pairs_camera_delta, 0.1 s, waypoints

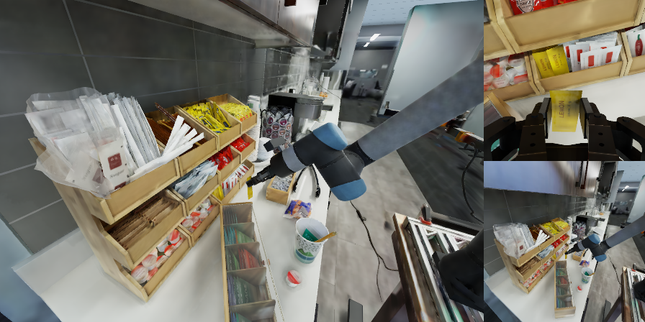R 41 69 620, -65 46 61, 58 -24 78, 26. Camera 504, 2 -88 -47

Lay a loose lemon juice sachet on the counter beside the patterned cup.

position x=+38 y=+7 z=-12 rotation rx=-15.1 ry=+22.0 rz=+3.8 grip=-26
